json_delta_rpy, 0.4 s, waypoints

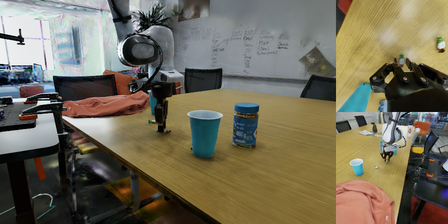R 539 -82 25, 0 0 -100, 64 77 0, 37. Camera 158 -759 267, 50 83 -23, 86 -51 0

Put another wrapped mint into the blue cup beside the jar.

{"arm": {"position": {"x": 5.0, "y": 0.2, "z": -8.1}, "rotation": {"roll": 0.0, "pitch": -0.1, "yaw": -0.5}, "grip": 0.00}}
